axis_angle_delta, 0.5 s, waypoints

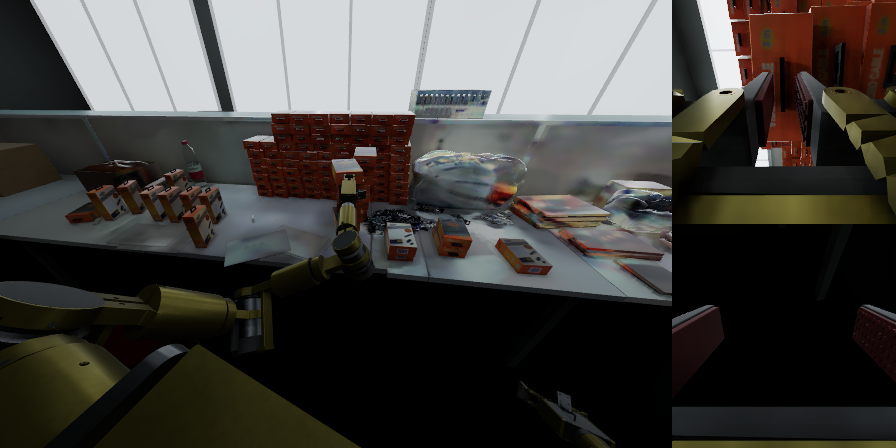R 560 -431 -223, 74 -2 -67, -2 -100 0, 83. L 710 284 305, 93 36 1, 0 1 -100, 16. Base. Head 25 33. Camera 50 25 587, 76 36 -55, 42 -91 -1

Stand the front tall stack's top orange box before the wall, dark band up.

right position: 0.0 0.0 0.0
left position: 0.8 0.2 0.1; rotation: -0.77 -0.14 -0.63 0.3; gripper: 0.0
base: 0.0 0.0 0.0
